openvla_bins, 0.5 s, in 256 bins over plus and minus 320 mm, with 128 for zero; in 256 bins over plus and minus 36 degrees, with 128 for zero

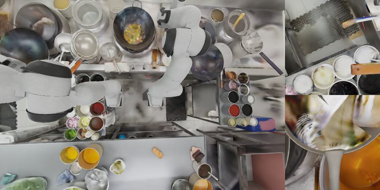R 234 -641 881, -8 2 100, 100 3 8, 11. L -801 -107 596, -10 22 97, 39 -89 24, 26. Camera 1053, 8 -7 -99

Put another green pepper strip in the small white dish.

128 128 128 128 128 128 0 128 128 128 129 128 128 84
